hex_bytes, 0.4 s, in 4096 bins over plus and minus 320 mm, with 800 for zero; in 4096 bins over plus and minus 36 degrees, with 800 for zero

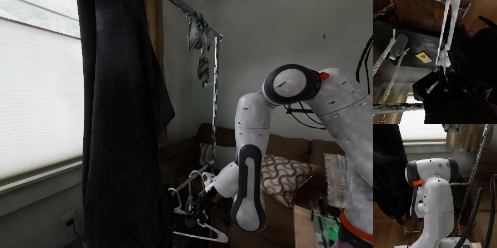R 14 522 568, -57 80 21, -38 -3 -92, 7. Camera 840, 0 19 98, 100 -1 0

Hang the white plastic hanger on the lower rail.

81D7FF8377FD786806FF5
